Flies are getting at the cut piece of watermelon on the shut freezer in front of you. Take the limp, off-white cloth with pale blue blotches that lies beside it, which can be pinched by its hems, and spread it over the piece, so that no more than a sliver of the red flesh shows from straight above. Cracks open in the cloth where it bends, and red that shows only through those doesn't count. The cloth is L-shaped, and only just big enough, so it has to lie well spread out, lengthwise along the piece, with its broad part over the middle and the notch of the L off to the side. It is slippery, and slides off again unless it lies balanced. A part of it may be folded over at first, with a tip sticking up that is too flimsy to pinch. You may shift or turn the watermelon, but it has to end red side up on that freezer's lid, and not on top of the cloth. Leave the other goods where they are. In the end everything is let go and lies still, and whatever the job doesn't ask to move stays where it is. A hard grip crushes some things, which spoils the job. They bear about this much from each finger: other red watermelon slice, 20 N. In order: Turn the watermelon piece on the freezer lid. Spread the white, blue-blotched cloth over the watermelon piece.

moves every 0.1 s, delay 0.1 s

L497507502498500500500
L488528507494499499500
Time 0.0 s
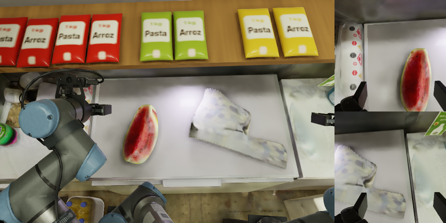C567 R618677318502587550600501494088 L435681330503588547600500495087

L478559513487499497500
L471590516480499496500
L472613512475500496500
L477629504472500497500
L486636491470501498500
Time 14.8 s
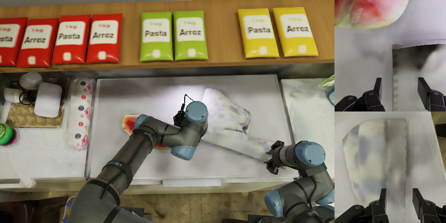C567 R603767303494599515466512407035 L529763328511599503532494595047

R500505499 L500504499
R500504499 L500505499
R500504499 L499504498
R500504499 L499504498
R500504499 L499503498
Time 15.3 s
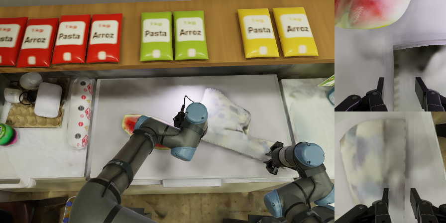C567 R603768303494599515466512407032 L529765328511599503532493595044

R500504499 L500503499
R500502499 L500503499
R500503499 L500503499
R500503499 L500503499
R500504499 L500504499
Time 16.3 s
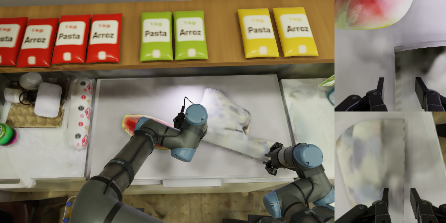C567 R603770302494599515466512407032 L529767327511599503532493595044

R500501500500500499468 L500501499499500500460
R500501500499500500470 L500501500499500500460
R500500499499500500486 L500500501500500500472
R500500500500500500490 L500500500500500500486
R500500500500500500490 L500500500500500500492
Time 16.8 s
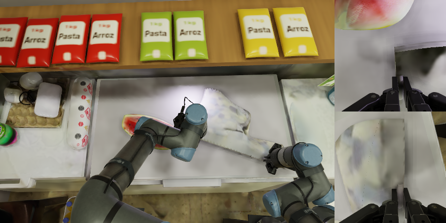C567 R603771302494599514466511406010 L529767327511599502532494595009

R500501500500500500490 L500500500500500500492
L500500500500500500492
hold
hold
hold
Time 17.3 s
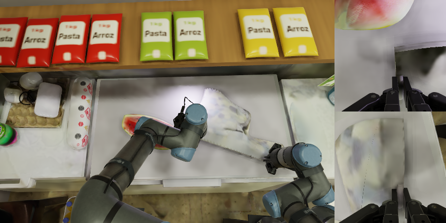C567 R603771302495599514467512407010 L529767327511599502532494595009

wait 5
R500494500 L500494500
R500488500 L500488500
R500482501 L500482500
R500484501 L500483500
R500484501 L500484500
R500484501 L500484500
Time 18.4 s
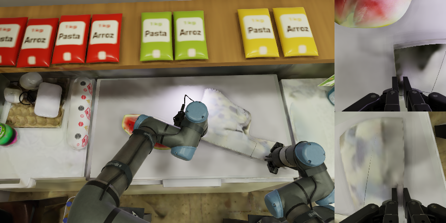C567 R603766302495599514467512406010 L529762327511599502532494595009

R500482502 L499483499501499500492
R500484501 L499483499
R500484501500499500490 L499484499
R500484501 L500484499
R500482502 L500483499500499500492
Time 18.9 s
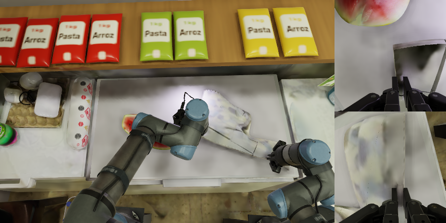C567 R603759302495599514467511406010 L529755327511599503531494595009

R500483502 L500483499
R500483501501499500491 L499483499
R500484501 L499483498
R500483501 L499483498500499500492
R500484502500499500491 L499484499
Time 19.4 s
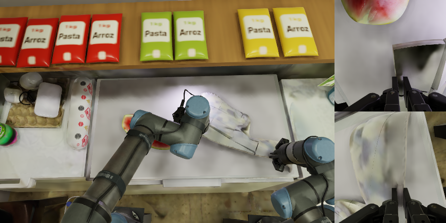C567 R603751302494599514468512406010 L528748326511599503530494595009

R500484502 L499484499
R500484502 L499483498500499500492
R500482501500499500491 L499482498
R500483501 L499484498500498500492
R500484502500498500491 L499484498
